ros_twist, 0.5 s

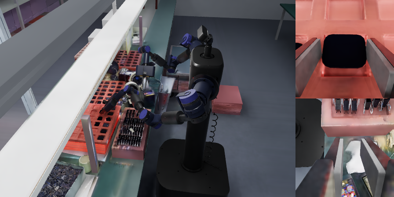R 396 -272 140, 0 57 -82, 100 -1 0, 16. L 695 -28 32, 68 -1 -73, 0 -100 1, 43. Camera 108 1551 1277, 12 -82 -56, -99 -14 0

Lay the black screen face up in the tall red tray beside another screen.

right_twist: {linear: {x: 0.000, y: 0.000, z: 0.000}, angular: {x: 0.00, y: 0.00, z: 0.00}}
right_gripper: {position: 0.015}
left_twist: {linear: {x: -0.001, y: -0.002, z: -0.001}, angular: {x: 0.00, y: 0.00, z: -0.01}}
left_gripper: {position: 0.058}
